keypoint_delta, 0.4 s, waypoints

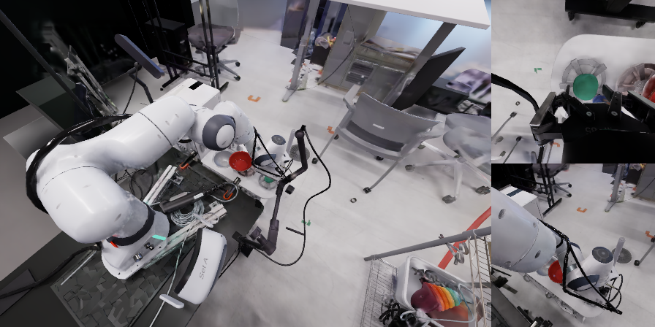R 157 976 564, 0 100 -1, -88 0 47, 77. Camera 1035, 1 83 56, 100 -1 0

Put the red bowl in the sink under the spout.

R458438507473510502490487541
